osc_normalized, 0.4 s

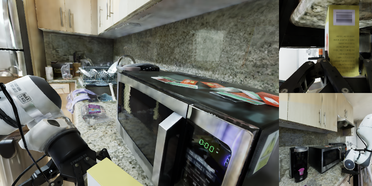R 426 -290 82, 14 -93 -35, 99 14 1, 45. Camera 315 -465 366, 70 66 -28, 70 -71 7

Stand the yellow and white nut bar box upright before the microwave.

[-0.004, 0.004, 0.007, 0.000, 0.000, 0.000, 0.88]
